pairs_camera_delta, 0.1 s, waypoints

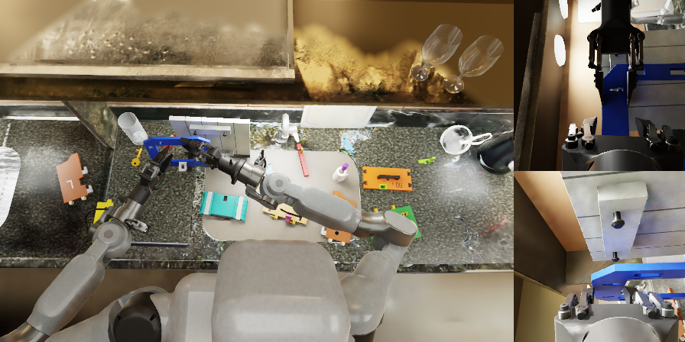R -215 -83 1040, -89 -45 10, -8 36 93, 44. L -258 -53 1025, 46 -81 35, -7 36 93, 58. Camera 1217, 1 -33 -94

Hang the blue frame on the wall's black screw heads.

R: position x=+0 y=+0 z=+1 rotation rx=+0.1 ry=+0.2 rz=+0.6 grip=-13 | L: position x=-4 y=+7 z=-3 rotation rx=-0.1 ry=+0.3 rz=+0.0 grip=+1
